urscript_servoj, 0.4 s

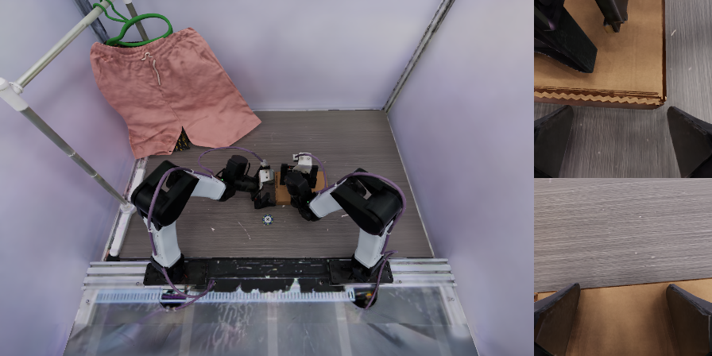R joints 42 107 34 48 45 17, 370 -121 49, 95 -9 -30, -9 -100 0, 78. L joints -34 111 47 26 46 29, 287 -22 32, 5 -91 -42, -100 -6 1, 88. Camera -116 -7 855, 49 1 -87, -1 -100 -1
servoj([0.7316, 1.8751, 0.6000, 0.8452, 0.7797, 0.3026]) # right
rq_move(35) # right
servoj([-0.5885, 1.9454, 0.8285, 0.4602, 0.8095, 0.4987]) # left
rq_move(5) # left

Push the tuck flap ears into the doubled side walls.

servoj([0.7268, 1.8382, 0.6253, 0.7115, 0.7482, 0.2887]) # right
servoj([-0.5729, 1.9503, 0.8209, 0.4600, 0.8285, 0.5253]) # left
rq_move(7) # left
